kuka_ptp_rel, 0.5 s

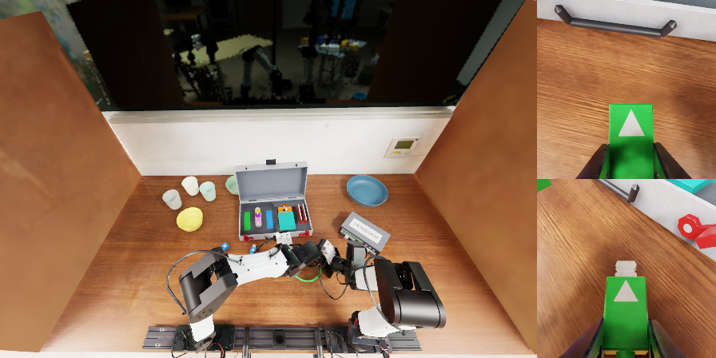R joints -5 89 13 28 -46 -39, 272 -147 31, 51 69 -52, 80 -61 -1, 24. L joints -60 103 65 -36 -31 -68, 258 -22 69, 55 6 -84, 20 -98 6, 24. Camera -75 20 878, 68 2 -74, 1 -100 -2

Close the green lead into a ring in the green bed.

R: PTP_REL {A1 -0.47, A2 -10.69, A3 4.38, A4 -19.12, A5 -2.89, A6 -4.84}
R: GRIP(0.0)
L: PTP_REL {A1 7.90, A2 -10.95, A3 -10.15, A4 12.50, A5 15.26, A6 37.54}
L: GRIP(0.0)
